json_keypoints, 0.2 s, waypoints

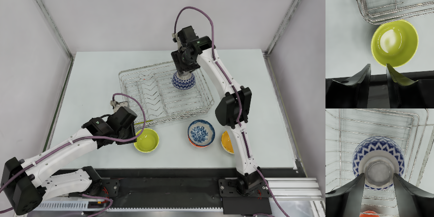R 485 -78 169, 46 19 -87, 38 -92 0, 48. L 178 150 120, 48 -15 -86, 7 -98 20, 26. Camera -176 -5 945, 51 3 -86, 1 -100 -3
{"right": {"points": [429.9, -100.7, 273.0, 472.2, -46.5, 168.9, 498.1, -109.7, 168.9]}, "left": {"points": [119.6, 167.5, 223.7, 179.2, 127.8, 124.7, 176.0, 172.4, 115.4]}}

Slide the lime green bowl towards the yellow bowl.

{"right": {"points": [445.3, -100.7, 241.6, 496.4, -66.2, 137.9, 505.8, -89.2, 137.9]}, "left": {"points": [129.5, 172.9, 203.6, 189.1, 133.0, 104.6, 185.7, 178.4, 95.2]}}
